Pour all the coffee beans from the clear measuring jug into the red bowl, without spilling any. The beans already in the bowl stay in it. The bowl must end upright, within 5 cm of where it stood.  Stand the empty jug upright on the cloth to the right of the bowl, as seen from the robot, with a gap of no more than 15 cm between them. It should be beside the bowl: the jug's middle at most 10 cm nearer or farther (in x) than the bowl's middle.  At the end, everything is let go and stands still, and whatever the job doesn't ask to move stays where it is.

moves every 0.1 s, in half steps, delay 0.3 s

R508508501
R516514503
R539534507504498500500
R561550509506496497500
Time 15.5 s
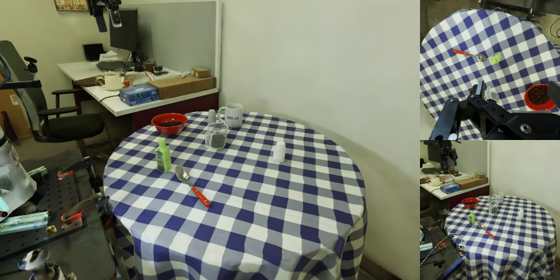C529 R434513415513599490430516569087e340444336

R559548507506496497500
R567554504504494498500
R571556506506494497500
R577560507506492495500
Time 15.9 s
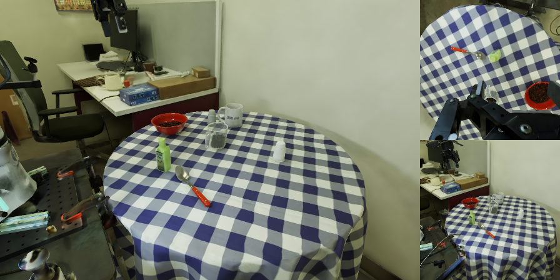C529 R438517416513599492430515569087e343443337

R581564507506492495500
R581568509508490495500
R581568509508490495500
R581568511508490495500
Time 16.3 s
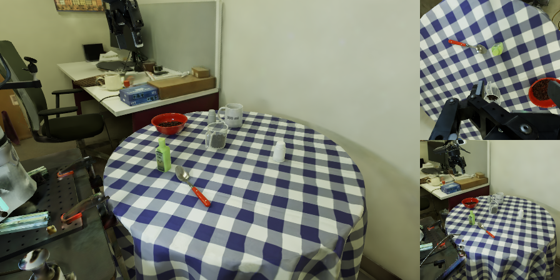C529 R446526418514599496429513569087e348440341

R581570511508490495500
R579568511510490495500
R579572513510488495500
R577572513512488495500
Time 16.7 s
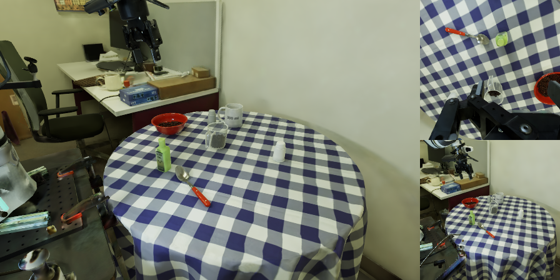C529 R457536419516599501427511567087e357437346

R575572513512488495500
R574574518514488497500
R572574520514488497500
R572574522514488497500
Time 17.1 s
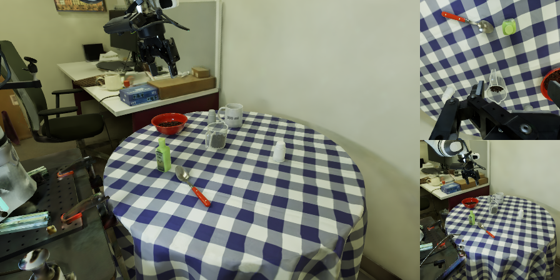C529 R467546421518598506424510564087e367436352

R573574526516488495500
R573574532516486495500
R573574534516486495500
R573576536516486495500
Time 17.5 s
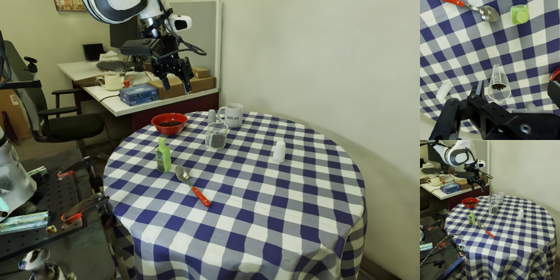C529 R476558423519597514421506561087e379436359

R571578536515486493500
R569576534515486493500
R557558529511488493500
R549550528509490493500
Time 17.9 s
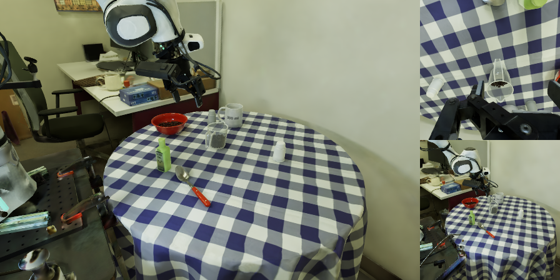C529 R483569426519595523418502558087e390438367

R544540526509492493500
R538532525509492493500
R536528523507494493500
R534524519505494494500
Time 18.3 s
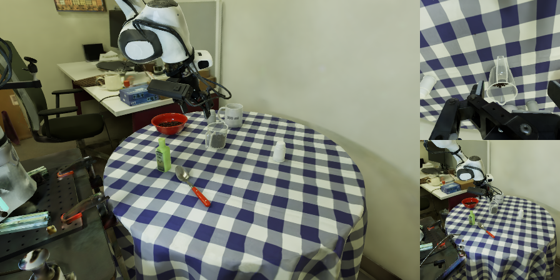C529 R489579429519594529416500554087e401443374

R530520517505494494500
R527516516505496494500
R527514514506496495500
R527514514506496495500
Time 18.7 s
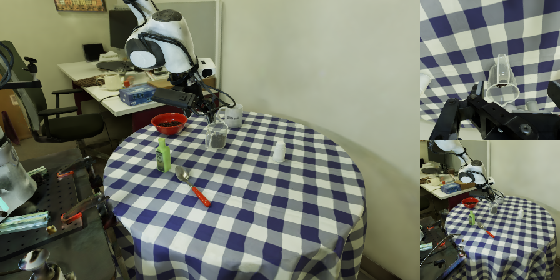C529 R491584432519592533414499551087e406446376

R525512512506496495500
R523508510503498494500
R521504508503498494500
R519498508
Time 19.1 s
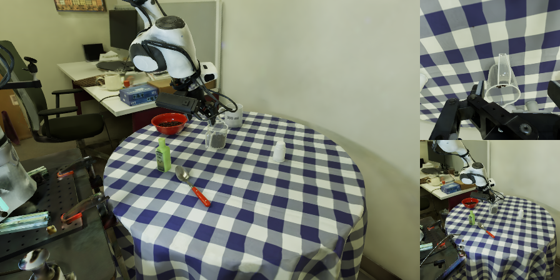C529 R492586433519592535413499550087e409448377

R519496506
R518494504
R516494505
R514496505
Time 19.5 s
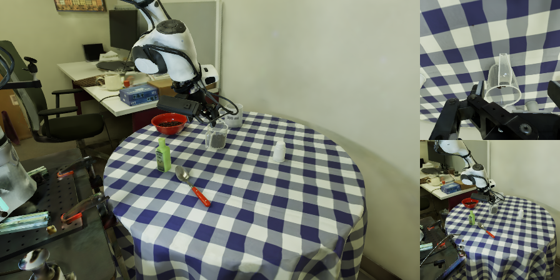C529 R493588433519591536413499550087e411449377

R510498503
R504500502
hold
hold
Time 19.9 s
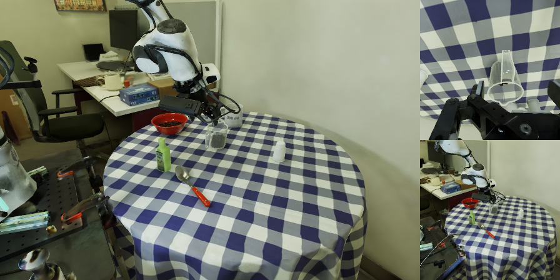C529 R495587434521591537413500549087e412449377

hold
hold
hold
R500506502500500500491
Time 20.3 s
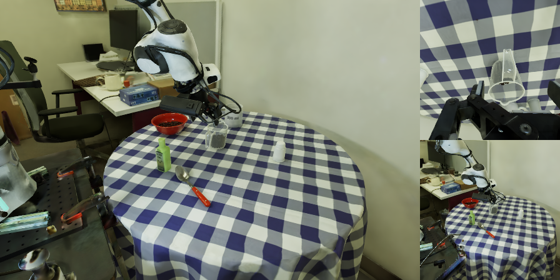C529 R495587434521591537413500549087e412449377

R502512504500500500491
R507528511500500500487
R512540517498500500494
R514550521498498500489
R516554523500498500493
R514544521500498500495
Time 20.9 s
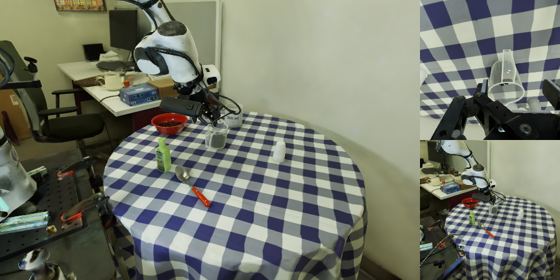C529 R495588435521591537413500549074e413450377

R516538517500500500493
R515530515500500500493
R513524513500500500495
R511522513
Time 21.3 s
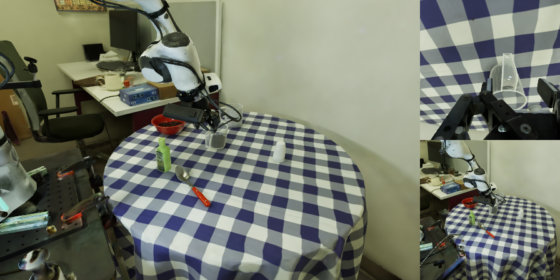C529 R496596437520591536413500548064e419455379

R509518509
R509518509502500500494
R509518509502500500494
R507516507500500500495
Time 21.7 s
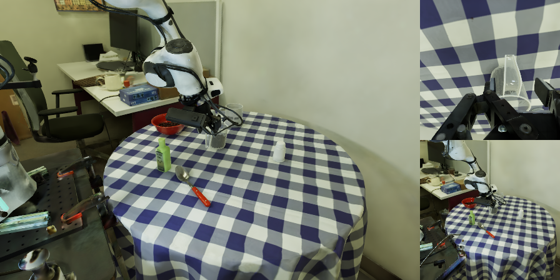C529 R497599439520591536413500549058e422458381

R506512505500500500460
R504506504500500498460
R504502504500498498460
R502500504500498498460
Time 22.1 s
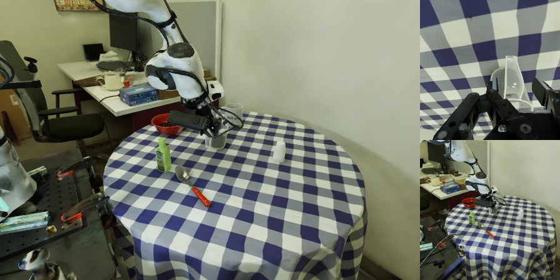C529 R498601440520591537413500549052e424459381

R502500502500500500464
R502500502500500500473
R502500502500500500476
R500500502500500500476
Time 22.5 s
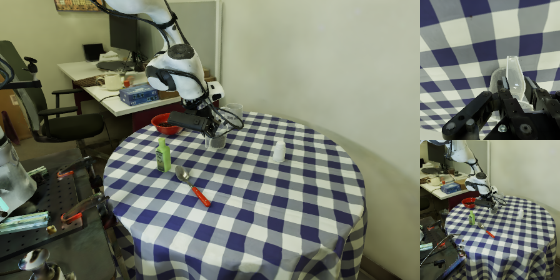C529 R498602440520591537413500548025e425460381

R500500500500500500476
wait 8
R500488500
R498474500
R498448502494488499490
R498424504488478497490
R491410511484466497490
R479406512480462500490
R467416511478458500490
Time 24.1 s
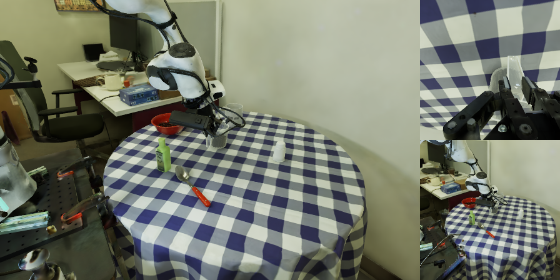C529 R500600440521591536411503545023e423459382

R461428507476458500490
R457440508474458500490
R455448508474458500490
R455452512472458500490
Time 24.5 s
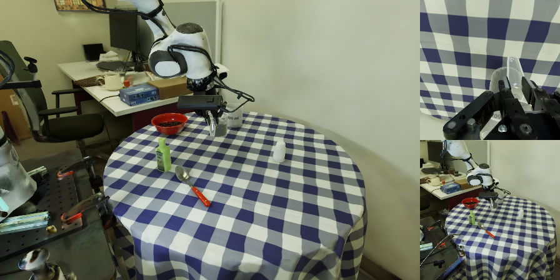C529 R501589444518593531404510525023e416455385

R457454518474458500490
R458456522474458500490
R460458524474460498490
R460460526472460498490
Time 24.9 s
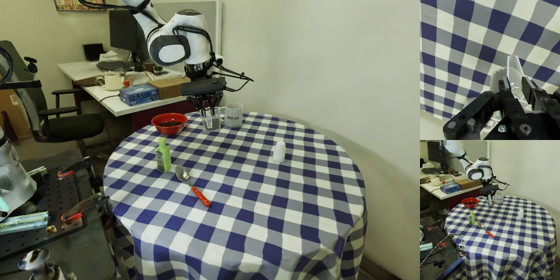C529 R497584448514596523401515499023e410451386

R460462526472458498490
R460464528470458499490
R464466527470458497490
R466470525470458497490
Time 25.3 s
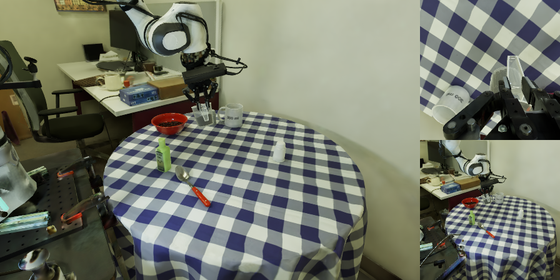C529 R492579455513598514406516471023e407450388

R470472525471456494490
R474476524469456495490
R478480520471458494490
R487486513476470496490
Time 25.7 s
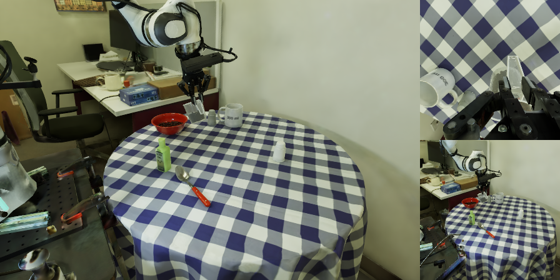C529 R487576462513599505414514452023e404450390

R493490509478472498490
R497492506478474498490
R498492504480474498490
R498492504482480498490
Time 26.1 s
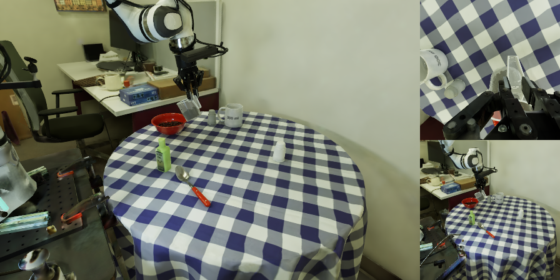C529 R482574467516599498426511434023e402451392

R498492504482480498490
R498490502480478496490
R498490502480476496490
R500490500482480498490
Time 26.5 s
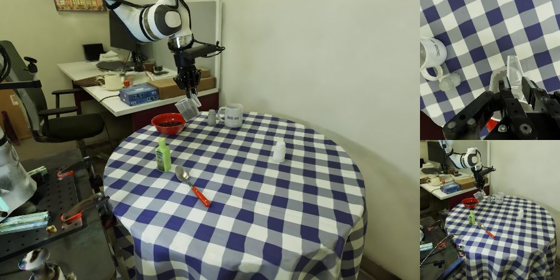C529 R482574469518598494435508424023e402452394

R502490498484484497490
R505490494488490499490
R505492490490496499490
R505492488490498499490
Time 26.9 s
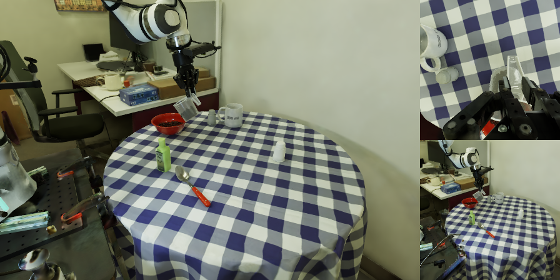C529 R481574472521597490445504416023e402453396

R503492486490500499490
R503490486492500499490
R501492490494502499490
R501494494
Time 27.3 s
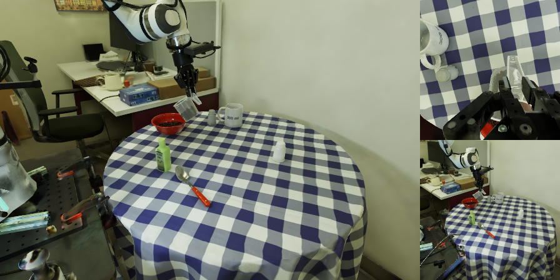C529 R481574472522597489448502415023e402453397

R500496496
hold
hold
hold
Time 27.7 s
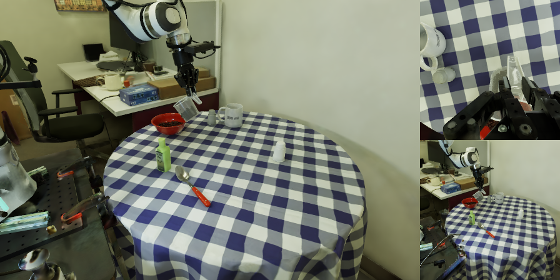C529 R481573471522597486448500415023e402453397

hold
hold
hold
hold
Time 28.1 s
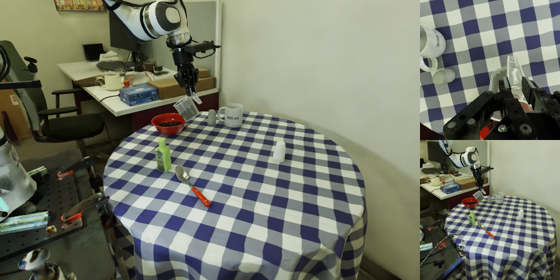C529 R482572471522597486448500415023e402453397

R498500500498500496490
R496500500495500492490
R488498505488498481490
R481500510481500472490
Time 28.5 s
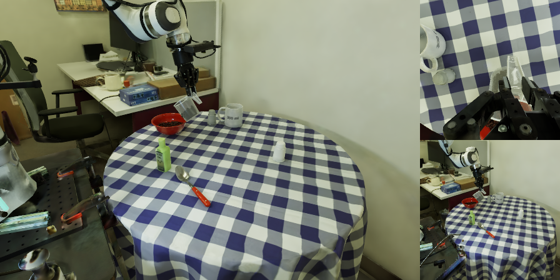C529 R482572471523596486447500415023e402453397

R473502512477500464490
R467506515475500462490
R467508517474500460490
R471508517474500458490
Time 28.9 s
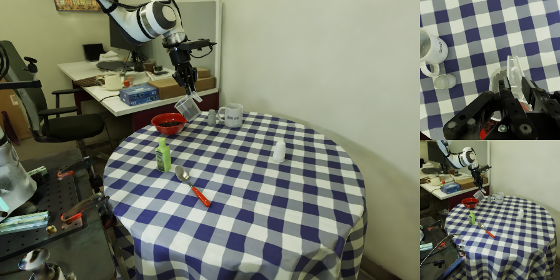C529 R480571472535591478447500415023e398454400

R476508520474500456490
R478508524474500456490
R476510528474500456490
R476512528474500456490
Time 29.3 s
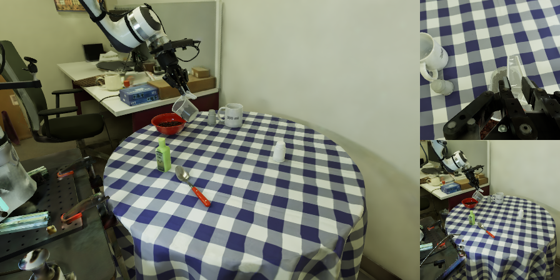C529 R475571473551580468448499415023e393456405

R475514530472500456490
R475516530472502456490
R475518532472502458490
R477518532474500458490
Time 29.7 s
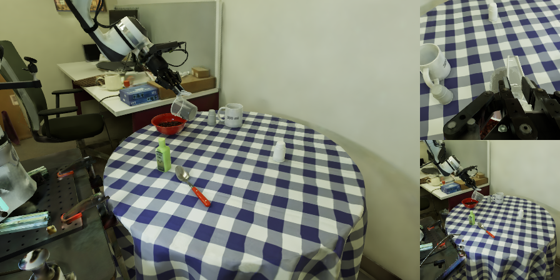C529 R470571476567561459448500415023e386461413

R479520530475500462490
R482520528477500466490
R484520523479502470490
R488518521481502472490
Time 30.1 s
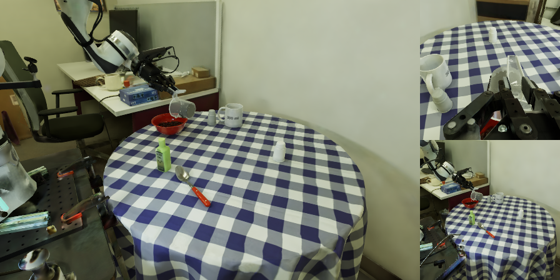C529 R464572479578539452448500415023e380471422

R488516519482502475490
R488516519484502475490
R487516517484502477490
R485518517484502477490
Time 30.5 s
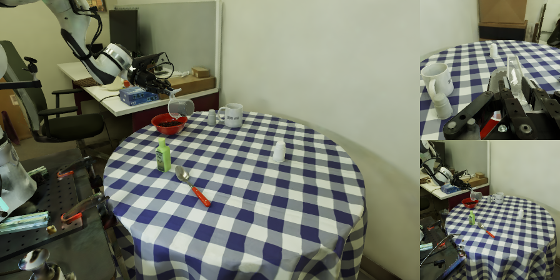C529 R460573482583521449448500415023e374482429

R485518515482502477490
R487520515484502479490
R491520511486502483490
R493520511487502485490
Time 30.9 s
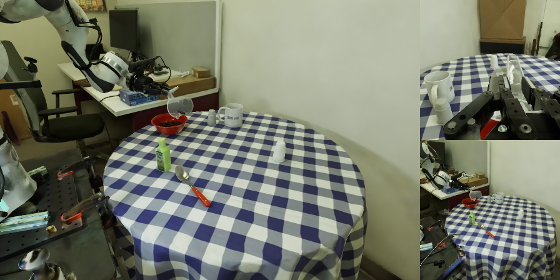C529 R458573485585508448448501415023e371491433

R493518509487502485490
R497518508487504487490
R497520506489504491490
R498520504489504493490
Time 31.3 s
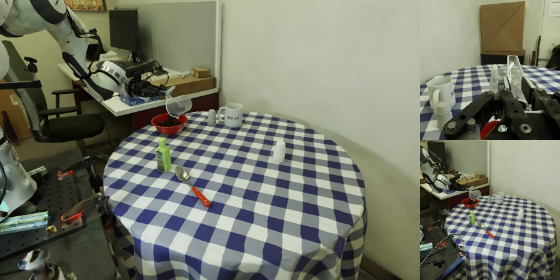C529 R455574487585495448448502414023e368500435

R502518502490502497490
R504516500492502501490
R506514497492504503490
R506514495492504505490
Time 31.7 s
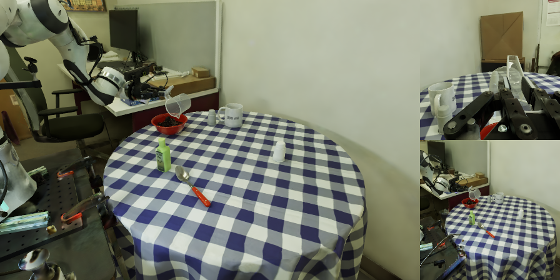C529 R454574488585488449448503414023e367506436

R506514495492504505490
R506514495494504505490
R506512495496504504490
R504510496
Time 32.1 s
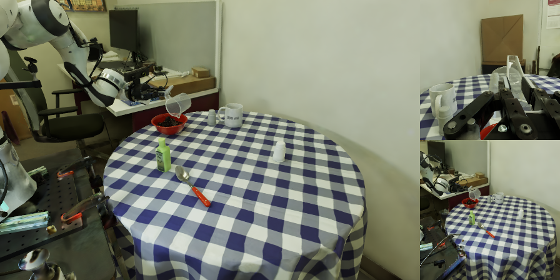C529 R454574488585487449449503414023e367507437

R502506496
R498504498
R496502498
R494502497
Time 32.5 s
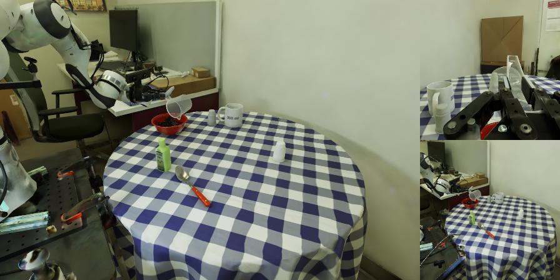C529 R455576488585486448448500415023e368509437

R496502496
R498502496
hold
hold
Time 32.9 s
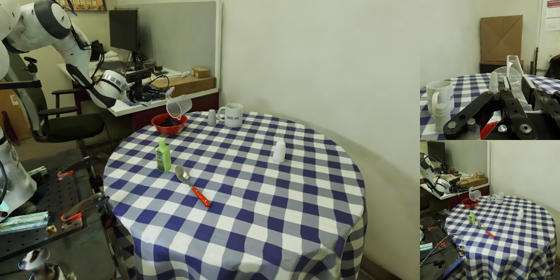C529 R454576488584487448447500415023e368509437

hold
R500496498504502502490
R502494498508504501490
R503486494522508502490
R505480492532514501490
R509474487544518502490
R511470485551520504490
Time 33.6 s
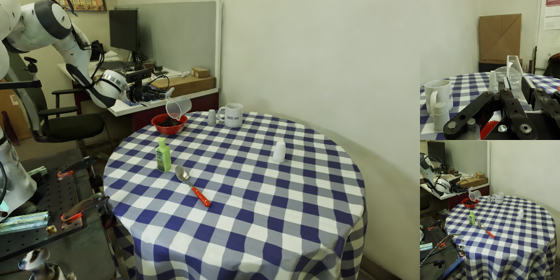C529 R454576487583489446446501416023e369508437

R513472483554522503490
R514476479556522503490
R516482479556522503490
R518488476556520503490
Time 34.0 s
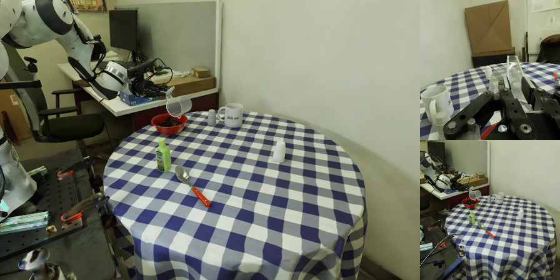C529 R456573486578499438439515422023e371505436

R520492472556518503490
R517494466556518503490
R517496460556518503490
R514496455557520505490
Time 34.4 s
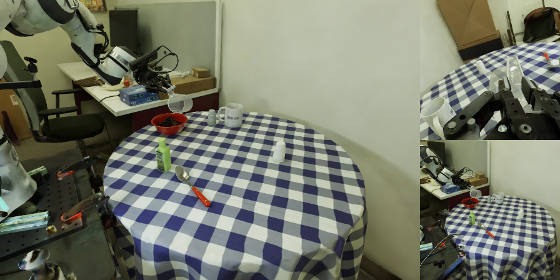C529 R458570483570517430429532437023e376497434

R514498451557520505490
R512498449559520505490
R509500447558520503490
R507502445558520503490
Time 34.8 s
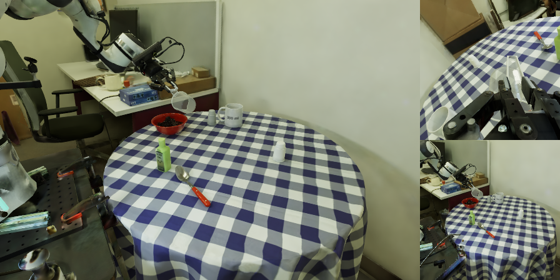C529 R463568479561538430422547458023e381484429

R505504443556520503490
R503506442557520505490
R501508442557522505490
R501508442557522505490
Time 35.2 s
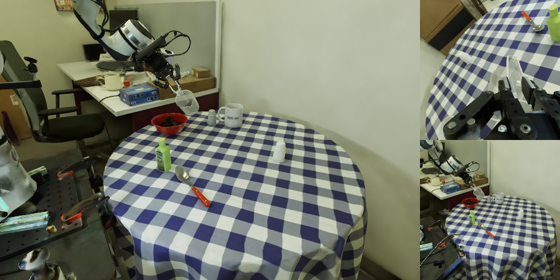C529 R466568475554554435419554478023e385473423

R499508442556522503490
R499510442556522503490
R497512444558522503490
R495514444559522505490
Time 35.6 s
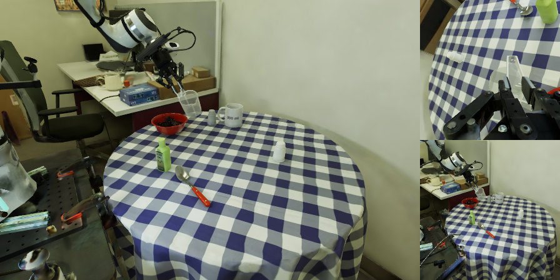C529 R470568469546570446417555501023e388462413

R491516447557522505490
R489518449557524505490
R486520451557524505490
R484522455557524505490
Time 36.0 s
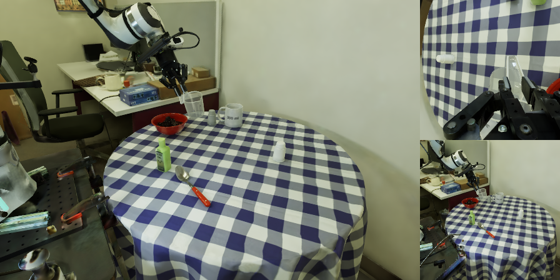C529 R473570463540584464418550527023e391452402

R482524457557524505490
R482524459557524505490
R481528462557522505490
R479530464557522505490
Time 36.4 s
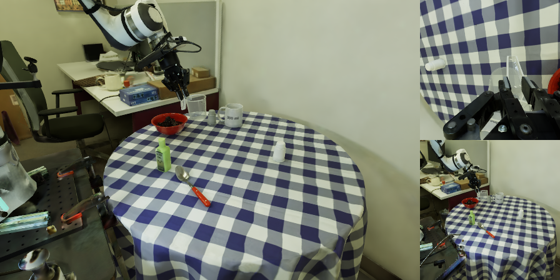C529 R475572459536591480421541546023e392447394

R477536468557524505490
R475540470557524505490
R476556474553524505490
R478572476551522504490
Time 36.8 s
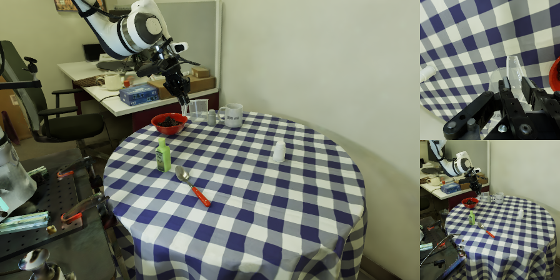C529 R476577456533594501427525563023e394445388

R481562484534516503490
R485568487520508502490
R489562493510504501490
R492556499508502499490
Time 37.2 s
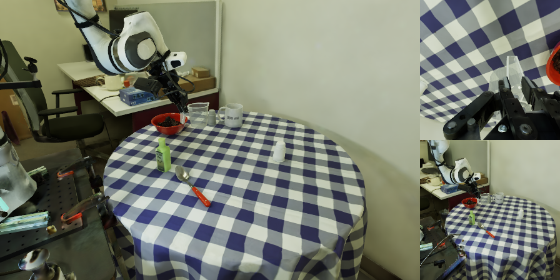C529 R474585453533592523436504576023e398447387

R494550501506500499490
R496544500
R498538502
R502526502
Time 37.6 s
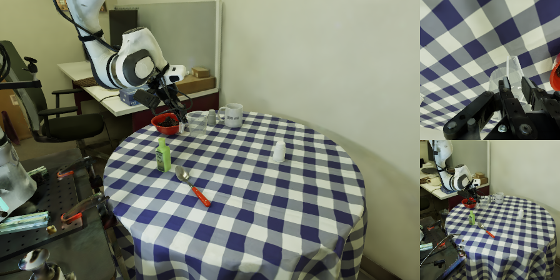C529 R473593452532592525436501577023e403451391

R502522504
R500520504506502497490
R500522502506502497490
R500524502
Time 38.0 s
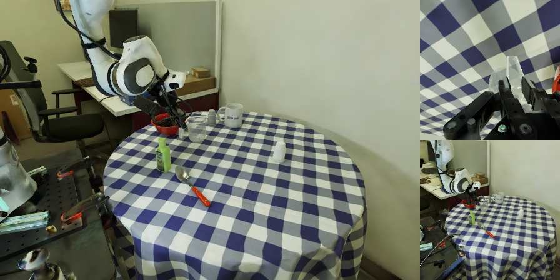C529 R473597451531592525436501577023e405453394

R498522502
R500516502
R500510502
R498506502
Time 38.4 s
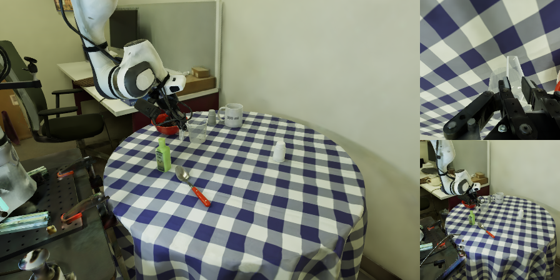C529 R473600451532591525436501577023e406455396

R498504502
R498502502
R498504500
R496504498
